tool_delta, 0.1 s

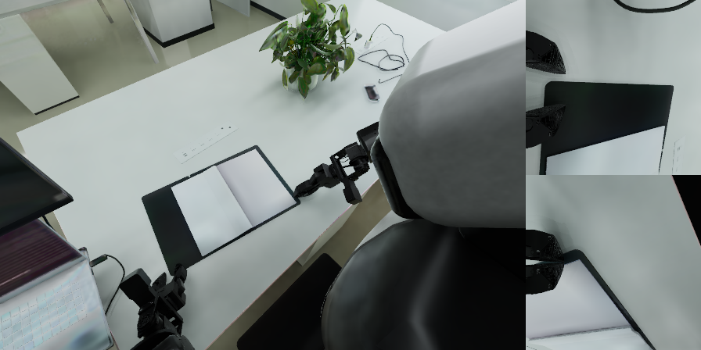R 123 785 430, -66 74 -11, -73 -67 -13, 0. L -281 784 164, -27 69 67, 84 -17 51, 39. Camera 798, 0 83 55, 100 0 0

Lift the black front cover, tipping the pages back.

R501497501501500500501 L494510501499499500499
